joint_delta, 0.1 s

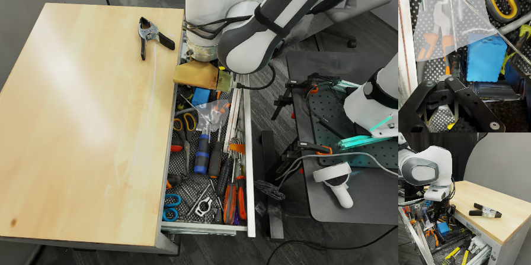R joints 9 16 -9 -137 8 153 89, 501 -5 -65, 0 1 -100, 100 -10 -1, 56. Camera 483 448 559, 3 -45 -89, -100 -8 1

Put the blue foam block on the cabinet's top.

R502519501513502507505501
